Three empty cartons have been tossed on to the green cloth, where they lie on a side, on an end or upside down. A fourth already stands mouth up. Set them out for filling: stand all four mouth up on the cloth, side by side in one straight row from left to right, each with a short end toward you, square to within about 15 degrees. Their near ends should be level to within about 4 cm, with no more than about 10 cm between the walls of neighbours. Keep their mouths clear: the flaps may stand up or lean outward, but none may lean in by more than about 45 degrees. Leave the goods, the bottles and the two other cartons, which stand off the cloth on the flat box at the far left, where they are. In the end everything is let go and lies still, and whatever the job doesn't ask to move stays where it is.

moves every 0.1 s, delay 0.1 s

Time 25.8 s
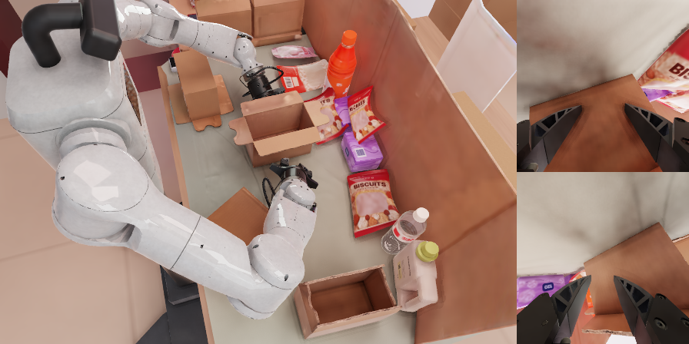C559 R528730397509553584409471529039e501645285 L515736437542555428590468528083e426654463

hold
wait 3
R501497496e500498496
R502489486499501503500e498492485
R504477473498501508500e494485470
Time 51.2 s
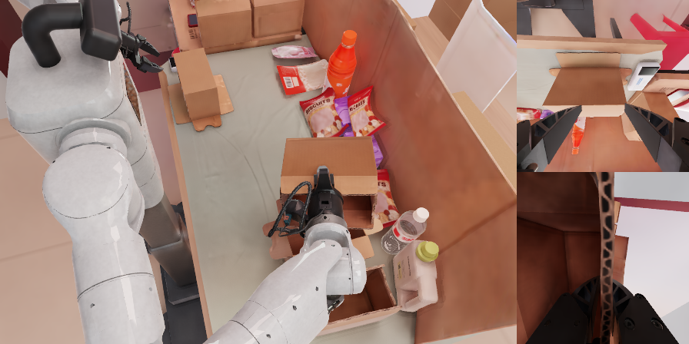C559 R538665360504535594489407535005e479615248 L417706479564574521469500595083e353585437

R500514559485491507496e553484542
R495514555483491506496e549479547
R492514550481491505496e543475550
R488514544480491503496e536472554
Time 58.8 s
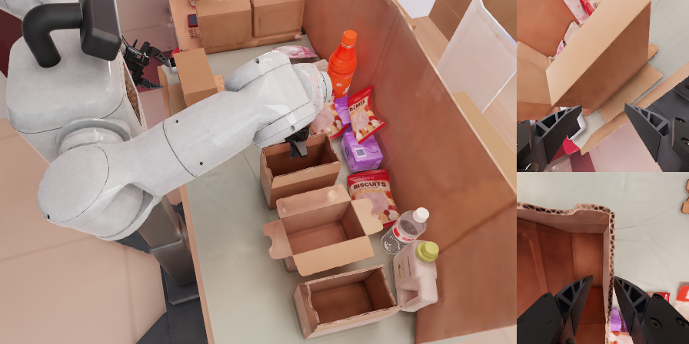C559 R524709392495600503473496596034e503593335 L417723480563574521477544413083e346605436

R500489500 L502506500493492498500
R499487499 L503507499490489497500
R500489500 L503506499492492498500
R500490500 L503505500493493498500
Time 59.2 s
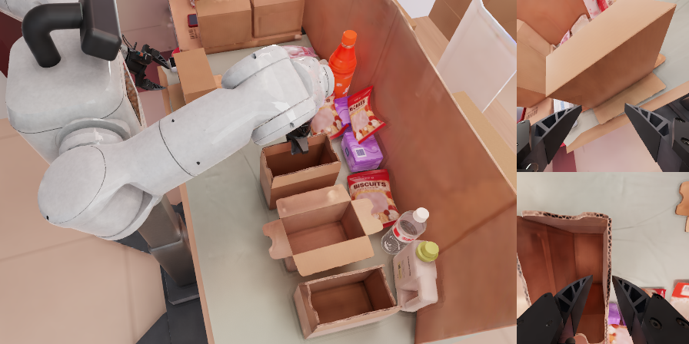C559 R525705392495600503473496596034e502590333 L418725480563575521490535407083e346608436

R499489500 L503505500492491497500
R499489501 L503505499492491497500
R499490500 L503505499493492498500
R500491500 L502504500493492498500
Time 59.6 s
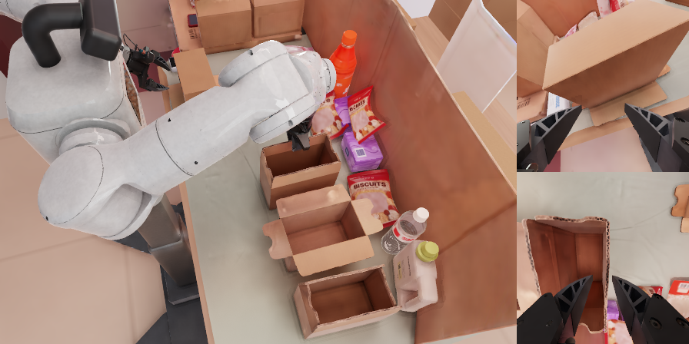C559 R525700392495600503473496596034e502587332 L419727481563574521504524403083e346610436

R500491500 L502503499493493498500
R500492500 L502503500495494499500
R499492500 L502503500495494499500
R499493500 L502502499495495498500
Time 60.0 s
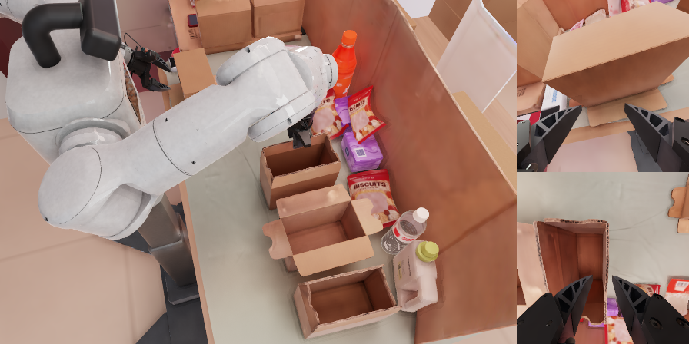C559 R525697392495600503473496596034e501585331 L420727481563575521513516402083e346612436

R499494500 L502502499496495498500
R499495500 L501502499496495499500
R499495500 L501502499496496499500
R499495500 L502501499497497499500
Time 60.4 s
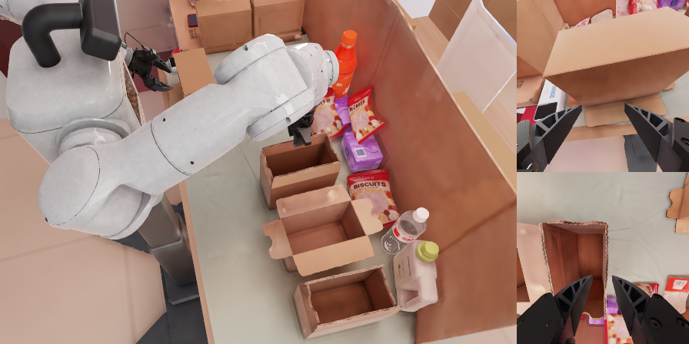C559 R525696392495600503473496596034e501584331 L421728481563575521519511402083e346613436

R499496500 L501501499498497499500
R499497500 L501501499497497499500
R499497500 L501501499497497499500
R499496500 L501501499498498500500
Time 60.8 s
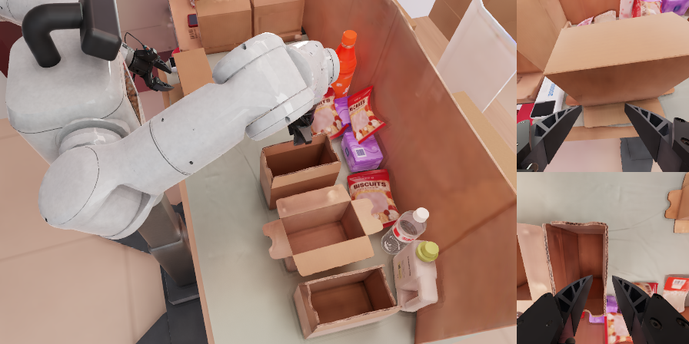C559 R525694392495600503473496596034e501583331 L421728481563574521523508403083e346614435

R499496500 L500500499498498500500
R499497500 L501500499498498499500
R499498500 L501500500498498499500
R499497501 L501501500498498499500
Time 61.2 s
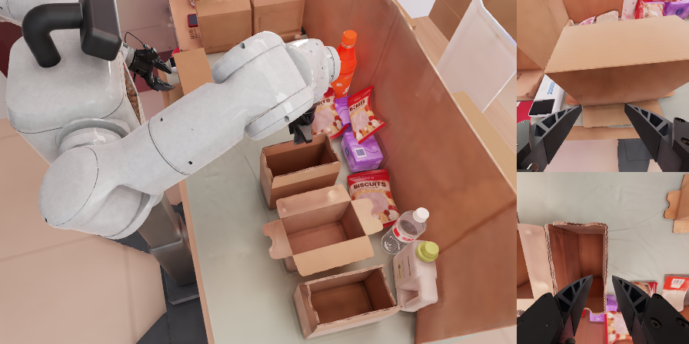C559 R525693392495600503473496596034e500583330 L422728481563575521526505403083e345614435

R499497501 L501501499498497499500
R500497501 L500501499497497500500
R500497500 L501501498497498500500
R500496500 L502500499498498499500
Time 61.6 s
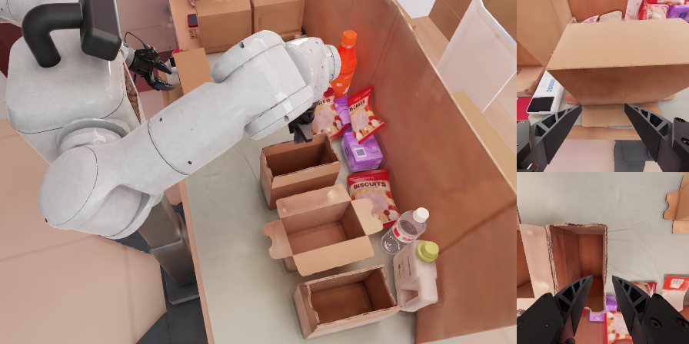C559 R525692392495600503473496596034e500582330 L422728481563575521529502404083e345615435

R499497500 L502500500
R499498500 L501500499498498499500
hold
hold
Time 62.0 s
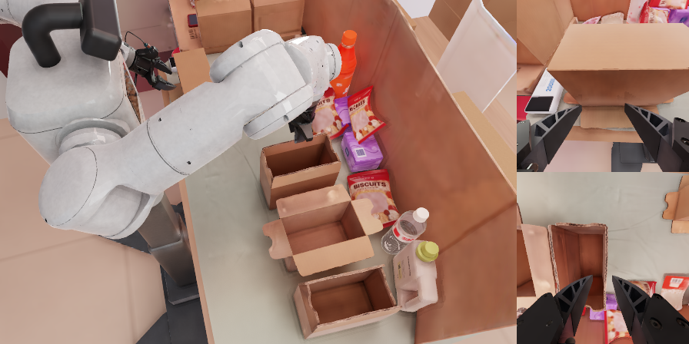C559 R525691392495600503473496596034e500582330 L422728482563574521531500405083e345615435

hold
hold
R497499506500505503500 L504500501
R495498512501511505500 L508500502
R497499514501511505500 L511499503
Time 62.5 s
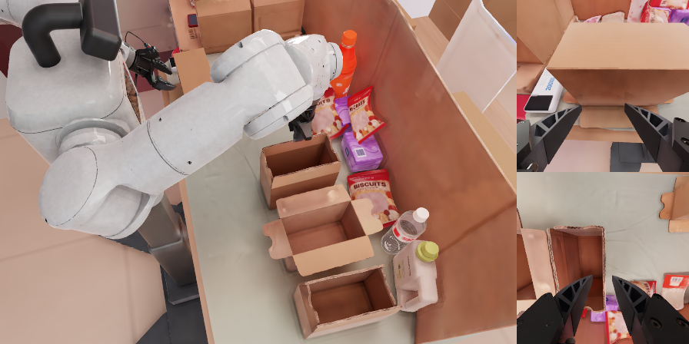C559 R524691394491600504480495598034e500583331 L423729482563575521532499405083e346616435

R497500513501512506500 L512499504501502500500
R497501515501513506500 L512499505501503500500
R497501513501511505500 L510499505
R497501511501510505500 L511500506500505500500
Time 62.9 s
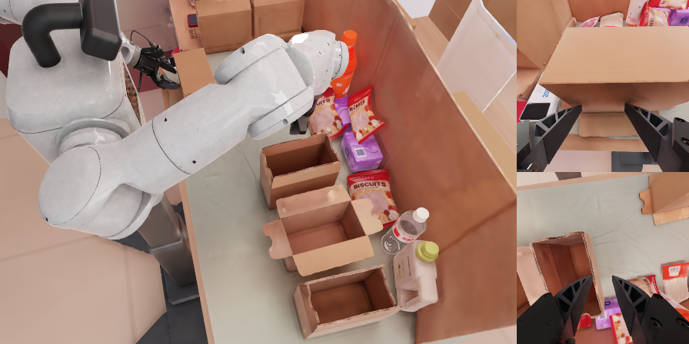C559 R523690399484598507498492600034e501586333 L427728483563575520529500404083e347617438

R497501511501510505500 L513500507500508500500
R497501512501510505500 L515499510500509500500
R497501509501508504500 L512499507500506499500
R498502508501508504500 L512499507501506499500
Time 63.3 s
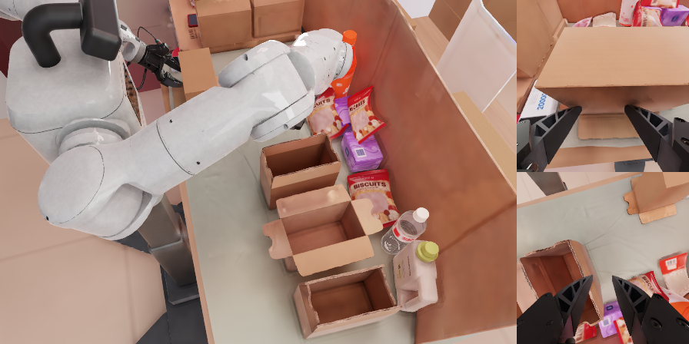C559 R522690403478597511514491599034e502590334 L432729486565575512519500402083e350618443

R498502510500509504500 L513499506500508500500
R498503511500510505500 L515499507500509500500
R497502509501508504500 L513499507501507500500
R498503508501508504505 L513499506501507500500
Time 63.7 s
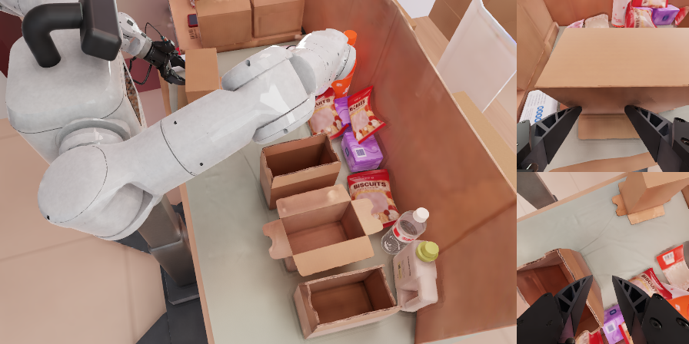C559 R521691406474596514525492596034e503592335 L436729488566575506510500400083e353619448

R498502510501510505505 L515499505500508499500
R498503511501511505500 L517499506501508499500
R498503509501508504500 L513500504501506500500
R497503508500508504500 L513499503500507500500
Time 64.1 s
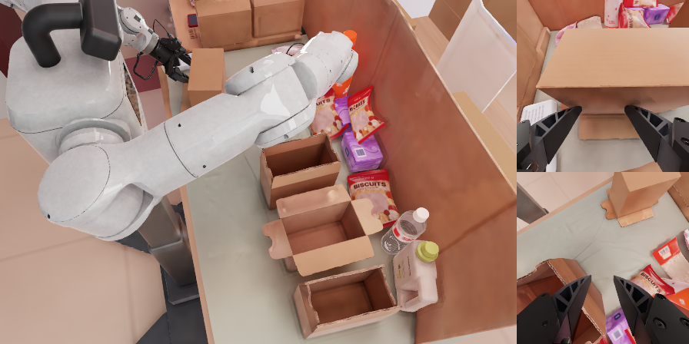C559 R520691410471594520539493592038e503595336 L441728490566575500500500400083e357621453

R497503509500510504500 L514500503500508500500
R497504511501510505500 L516500504500509500500
R498504508501507504500 L513500502500507500500
R498504508501508504500 L513499502500507500500
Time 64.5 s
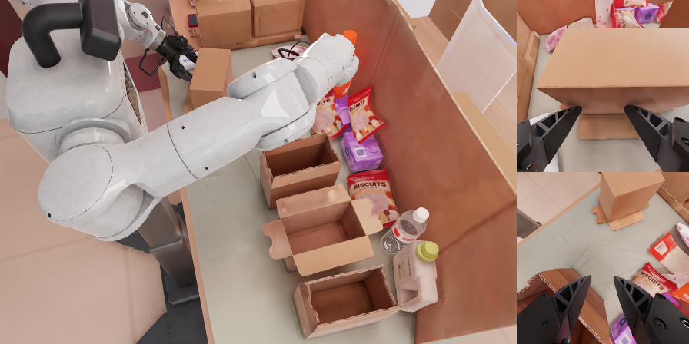C559 R520692414468592524551495586038e504598336 L446728491566575493489500401083e362621458

R498503509501510505500 L514500501500508500500
R498504510501510505500 L516500503501509500500
R499504507501508504500 L513500502500507500500
R499504508501508504500 L513500501500507500500
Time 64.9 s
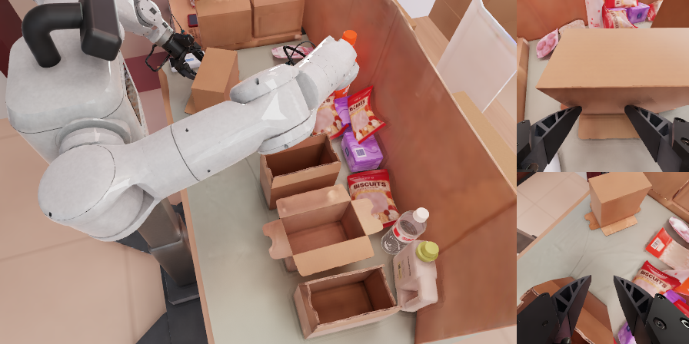C559 R519693417465589530563498578038e505601336 L451728492565575485478500402083e369622463

R499504509501510505500 L515500500500507499500
R499505510501511505500 L517499500500508499500
R499504507500508504500 L513500500500507500500
R499504506500508504500 L513499500501507500500
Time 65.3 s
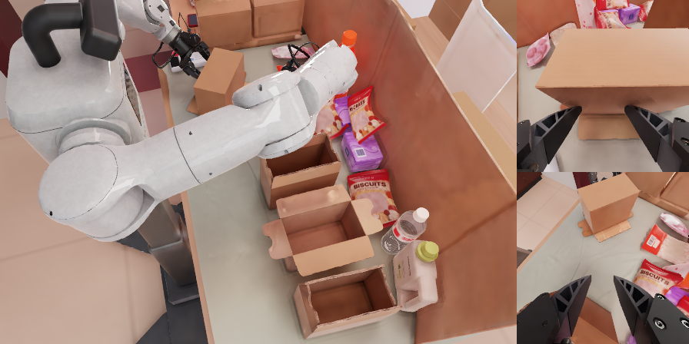C559 R518694420464587535571501570038e505604336 L456728492563575479470500405083e374622467

R499505508501510504500 L514500499500508500500
R498506509501511505500 L517499499500509500500
R498505506501508504500 L514500500501507500500
R499505506501508504500 L513499499500507500500
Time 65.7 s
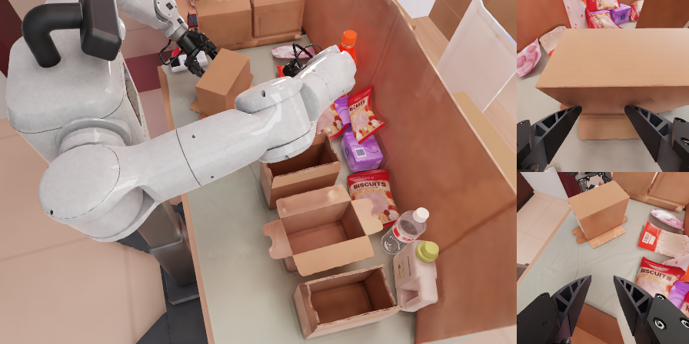C559 R518696424464584541580505560038e506606335 L462728491561574473460500408083e384620471

R499506507501510505500 L513500498500508500500
R498507508501510506500 L516500498501509501500
R498505506500508504500 L512501498501507501500
R499505506500508504500 L510502497501508501500
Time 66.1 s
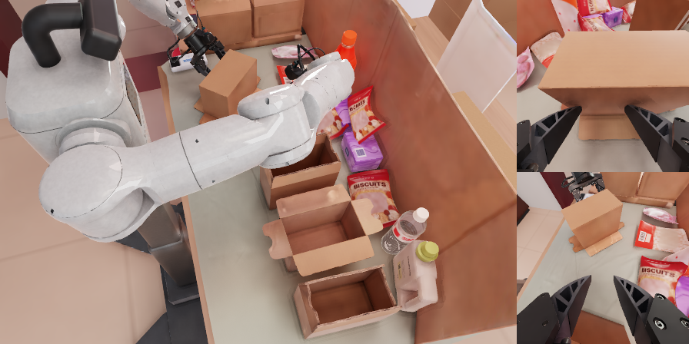C559 R518698426465581546587510549038e506609335 L468727491559574467451501413083e396616476

R498506507501510505500 L509503496500508502500
R499508507501511505500 L511503495500509502500
R498506505500508504500 L509502496500507501500
R498505505500508504500 L509503495500507501500
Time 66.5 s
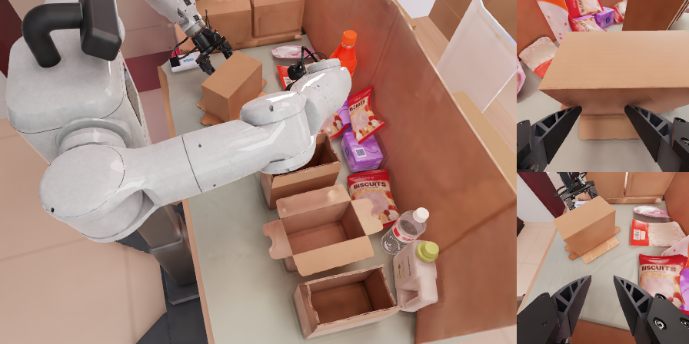C559 R517699429466579552592515537038e507612333 L472728489555574462442500418083e408614477

R498506506501510505500 L512502494500508500500
R498508506501510506500 L514501493500509500500
R498507505501508505500 L510501494500507501500
R499506505501508504500 L511501494500507501500
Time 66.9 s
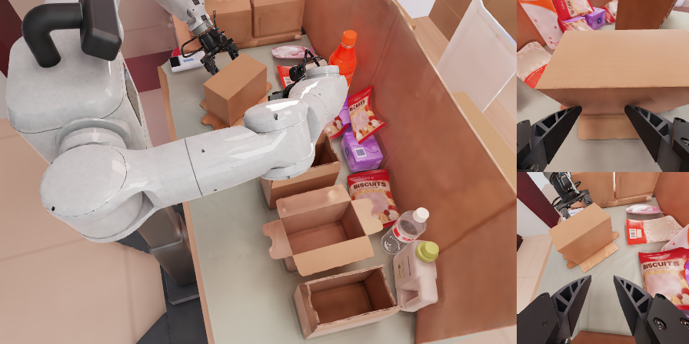C559 R517701432468576557595521525038e507614332 L476728487550575456434500425083e416615477

R499507505500510504500 L512501493500508500500
R497508506500510505500 L514501492500509500500
R497506504501507505500 L510501493500506500500
R498507504501508505500 L510501492500503500500
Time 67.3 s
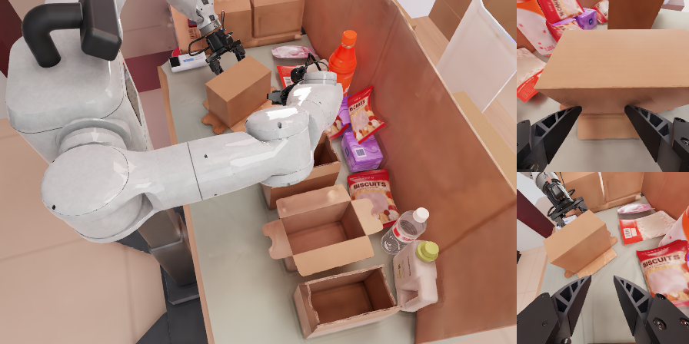C559 R517703434471573562595527513038e508617331 L481728485545575451427500432083e421617477

R499508505500510505500 L510501490
R497508505500510505500 L512500487
R498506504500508504500 L510499489
R498507503501508504500 L510499490
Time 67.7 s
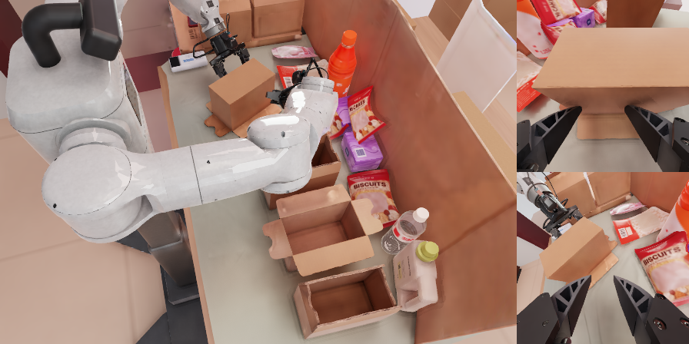C559 R517706436475571566595532500038e508621329 L484729481545575451427499432083e423616476

R498507504501509505500 L511499489
R497508503500510505500 L512499488
R498507503500508504500 L510498489
R497508503501509505500 L504496496
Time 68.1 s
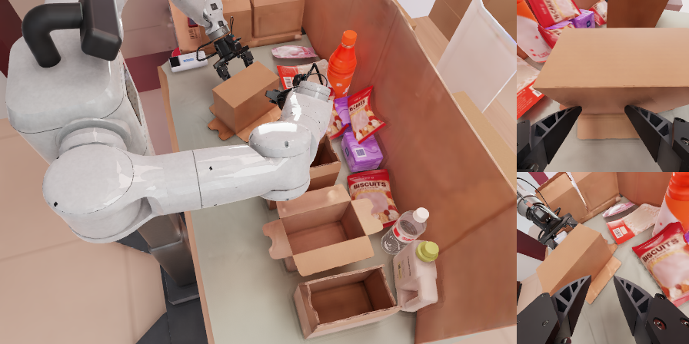C559 R517708438480569569592538489038e508624328 L487729478545575451427499432083e424615476

R499509504501511506500 L499494502
R497509503501510506500 L496494505
R498506503500507504500 L497496505
R498505501500505503500 L497495502500501499500
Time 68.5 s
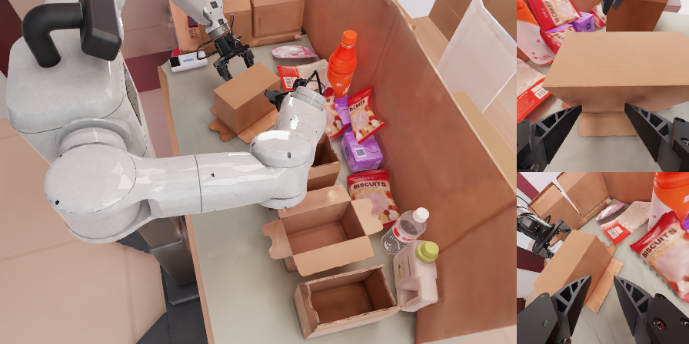C559 R517711439485567572587544477038e508628326 L487726479545575451426500432083e422614477

R498504501500504502500 L497495500501501498500
R498504500500503502500 L497494498500500497500
R499503501500502502500 L498494498
R499503501500503501500 L498495499500500498500
